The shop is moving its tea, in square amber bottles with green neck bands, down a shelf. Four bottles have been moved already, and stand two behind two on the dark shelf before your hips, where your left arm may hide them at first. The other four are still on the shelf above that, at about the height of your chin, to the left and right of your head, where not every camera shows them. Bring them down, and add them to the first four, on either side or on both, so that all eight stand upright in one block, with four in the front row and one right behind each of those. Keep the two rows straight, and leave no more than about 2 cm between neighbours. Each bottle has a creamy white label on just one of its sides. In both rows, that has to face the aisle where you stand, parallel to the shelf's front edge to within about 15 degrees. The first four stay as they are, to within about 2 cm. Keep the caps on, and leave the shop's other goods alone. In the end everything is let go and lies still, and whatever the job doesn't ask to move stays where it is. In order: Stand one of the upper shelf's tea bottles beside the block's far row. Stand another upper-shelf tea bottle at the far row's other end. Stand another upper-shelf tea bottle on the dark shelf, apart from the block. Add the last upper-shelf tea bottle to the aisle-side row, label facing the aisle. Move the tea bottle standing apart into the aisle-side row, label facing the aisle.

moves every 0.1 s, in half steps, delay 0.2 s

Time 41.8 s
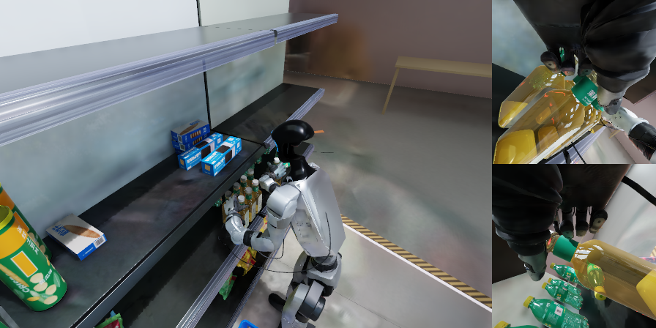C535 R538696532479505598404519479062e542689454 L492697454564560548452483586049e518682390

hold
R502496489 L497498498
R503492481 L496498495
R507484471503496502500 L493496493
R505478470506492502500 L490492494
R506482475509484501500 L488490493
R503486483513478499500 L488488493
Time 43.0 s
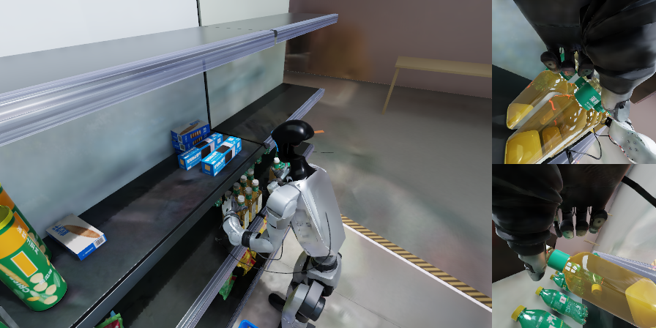C535 R541698525459501591411523460063e552694444 L489696451564561547452484586061e516682388

R503504502511452502500 L487488494
R505508503508452503500 L487486494
R508506503506454502500 L485484493
R510506504504454500500 L485482493
R516504505503456499500 L484482492
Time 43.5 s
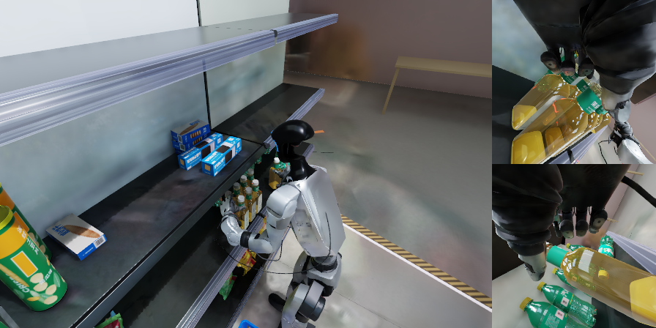C535 R542700526430495571431527433063e566696445 L488695450564561546452485586062e516681387

R517500506499456497500 L485482490
R520502506497458498500 L488482490504498500500
R521498508495458497500 L489480488506498502500
R524494511493460496500 L489480484
R525490513489460495500 L490480482
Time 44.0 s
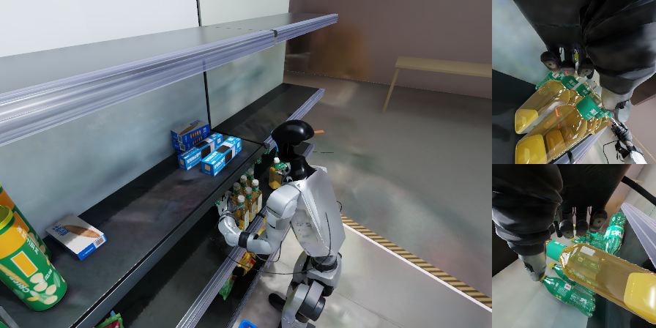C535 R543701527409498541460528412063e577694451 L485692448564561547452485586062e514681386

R524488515489462495500 L492480483
R523486517487462494500 L492480483504500500500
R523480519486464491500 L493480481
R524478522483466489500 L495482482506498502500
R522472526485468490500 L495482485
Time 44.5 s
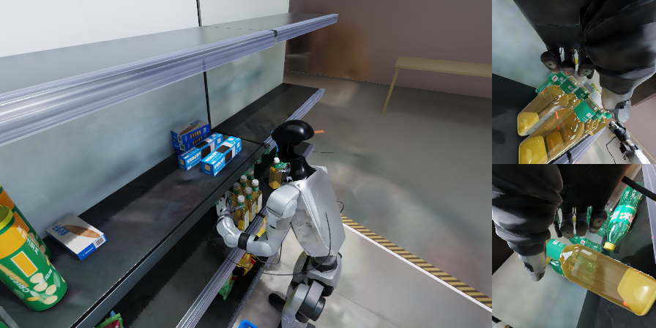C535 R543701528400507507494520402063e584689460 L484689444564561547452483586062e514681384

R522476521489482495500 L495486490
R519476519490486496500 L494488491
R515476517490488496500 L494490491
R515470521492488495500 L494490491
R515476517492492497500 L495492492
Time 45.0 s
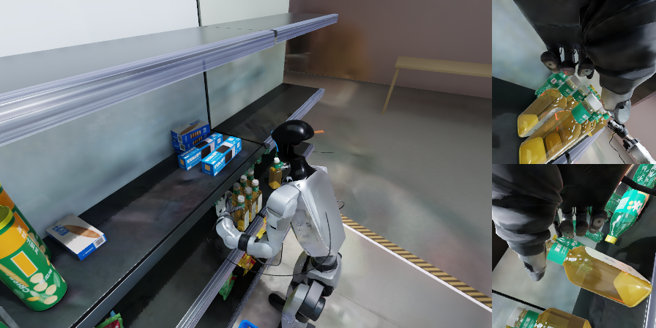C535 R544698530402513485516509402063e586684468 L484687442563560548452482586062e515680382

R515474517494492498500 L495492492
R515474514494490498500 L496490491
R513474513494492498500 L495490492
R512480510 L494492494
R511484509 L493494496
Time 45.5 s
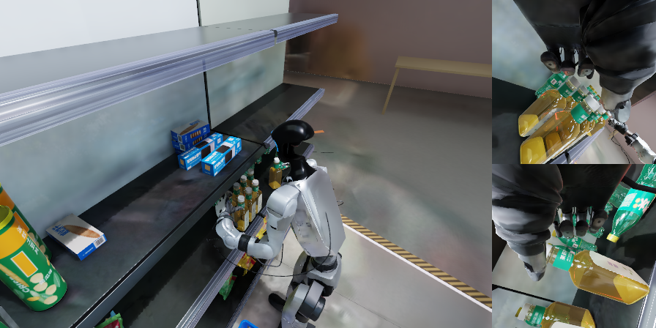C535 R545695533406517472529500404063e586680474 L484686441563560548452482586062e515680381

R511484509502504504500 L495496497
R510482511504504505500 L495496497
R508482510504504505500 L495496497
R507486507504504505500 L497496498
R505490503
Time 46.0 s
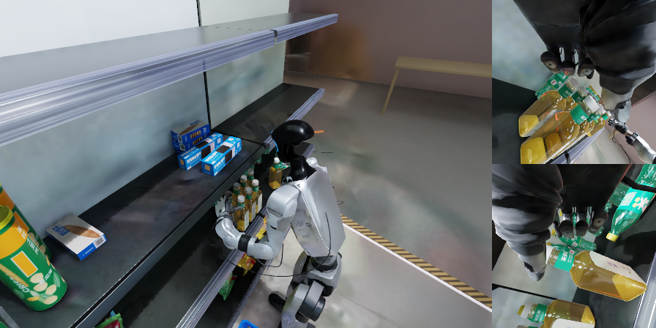C535 R546694533406517470530498405063e586678475 L484686440563560549452481586062e515680381

R503494502
hold
hold
hold
hold
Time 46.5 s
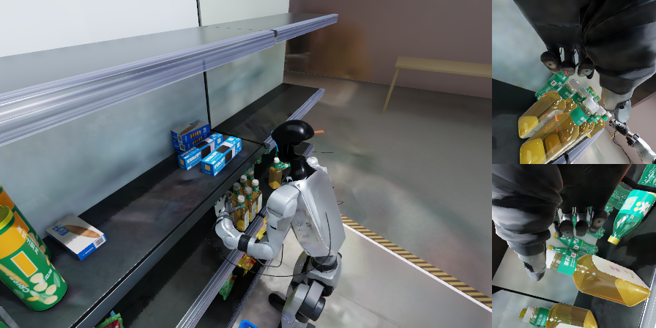C535 R547693534405516472529500404063e586678475 L484685440563560549451481585062e515680381

R488506497497498501500
R477514495494496501500
R469520490493494500500
R468528487492494497500
R470526488495496497500
R471518489
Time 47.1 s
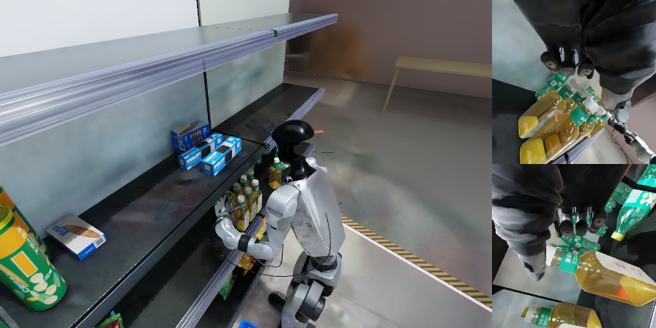C535 R543694533406513470530499405063e584679476 L484685440563560549451481585062e515680381

R478514491
R485508493
R492508495
R493506496498498499460
R496508495497498498460
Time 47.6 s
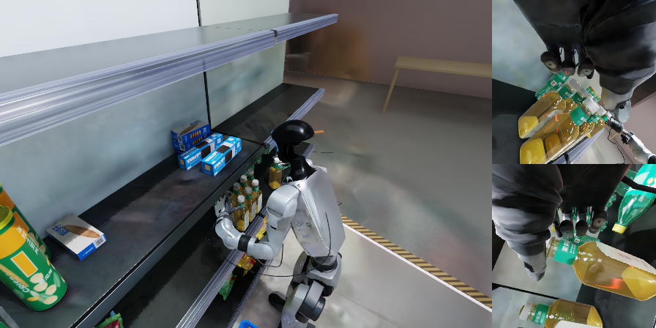C535 R539696532406513469531498405063e583681475 L484685440563560549451481585062e515680381

R498508496497498498460
R498508496497498498475
R499508497497500498478
R499508497498500499479
R499508497498500499479
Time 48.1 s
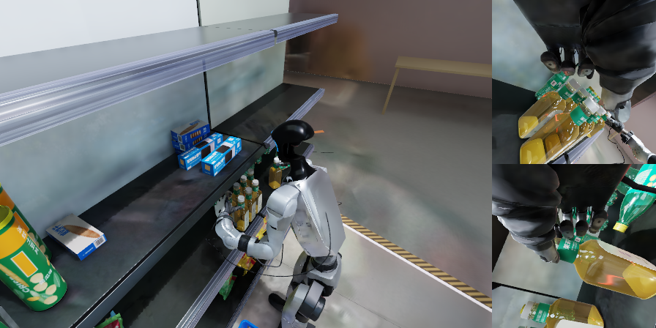C535 R539696532406513468532498405024e583681475 L484685440563560549451481585062e515680381

R499506497
R501492498
R501478498
R500478500
R499480502
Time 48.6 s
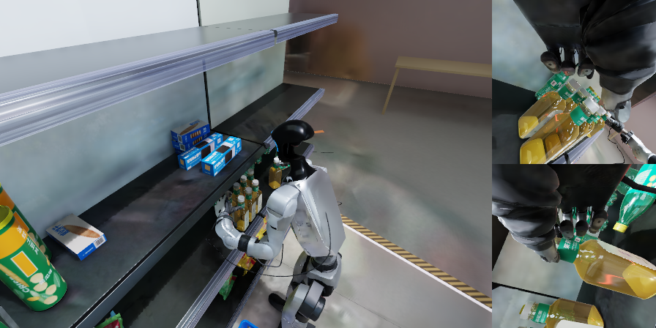C535 R539696532406514469531497405023e583681475 L484685440563560549451481585062e515680381

R500482504
R501482503
R501482503
R500482504505500503490
R500482504505500503490
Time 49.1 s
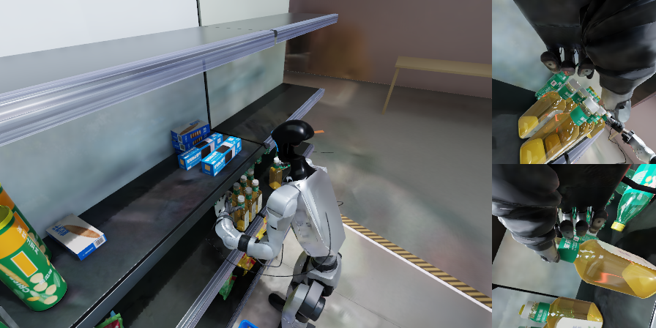C535 R539695531406515468531494405023e585681474 L484685440563560549451481585062e515680381

R500484504505500503490
R500484504505500503490
R498484503505500503490
R498486503
R498490503
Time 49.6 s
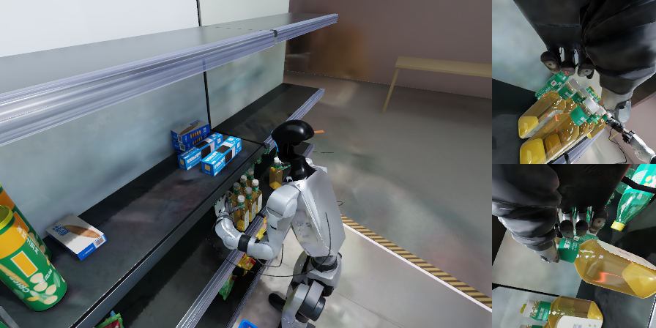C535 R539695531406514468532494405023e585680474 L484685440563560549451481585062e515680381

R501496503
hold
hold
hold
R496496500500506500490
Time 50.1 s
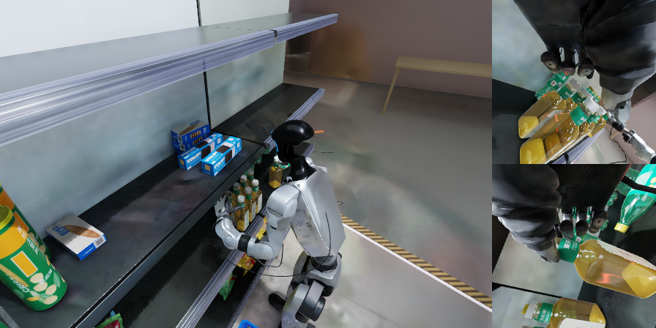C535 R539694532406514468532496405023e585680474 L484685440563560549451481585062e515680381

R493490500500512500490
R485480498500522500490
R480474494500528500490
R475472487500536500490
R473468483503542499490
R476478475501546498490
